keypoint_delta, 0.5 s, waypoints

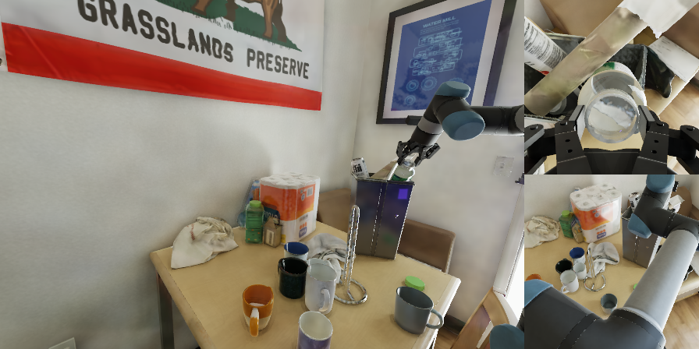R 576 102 847, 5 83 56, 99 1 -11, 49. Camera 540, 1 20 98, 100 -4 0

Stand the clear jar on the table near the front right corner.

R497427452516500499486499502
